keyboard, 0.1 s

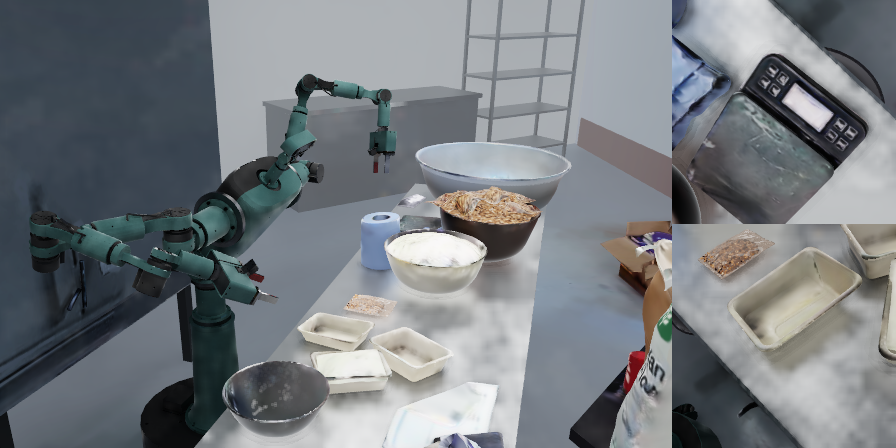R -172 669 1376, 73 51 46, 44 17 -88, 86. L 171 622 2308, -5 96 -27, -37 23 90, 86. Base. Camera 876, 0 34 94, 100 0 0

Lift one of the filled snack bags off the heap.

R> d21 r12 w8 k2 j3 L> d13 r14 s14 i2 e4 l1 B 0 0 -0.1
